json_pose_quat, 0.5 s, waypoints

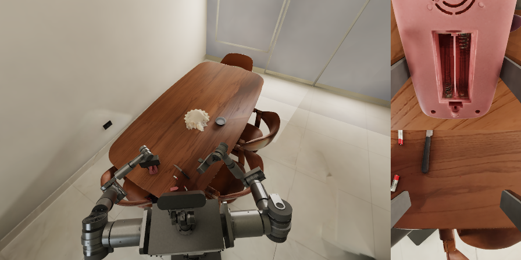R 430 -97 179, 26 29 -92, 74 -67 0, 79. L 520 307 32, 0 0 -100, 14 -99 0, 67. Camera -106 -49 1295, 62 -2 -78, -6 -100 -3
{"right": {"position": [0.430, -0.097, 0.179], "rotation": [0.081, -0.896, -0.399, -0.181], "gripper": 0.079}, "left": {"position": [0.520, 0.307, 0.032], "rotation": [0.001, -0.997, -0.072, 0.000], "gripper": 0.067}}

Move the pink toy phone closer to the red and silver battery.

{"right": {"position": [0.428, -0.095, 0.177], "rotation": [0.080, -0.893, -0.403, -0.181], "gripper": 0.080}, "left": {"position": [0.514, 0.282, 0.023], "rotation": [0.003, -0.997, -0.071, 0.002], "gripper": 0.063}}
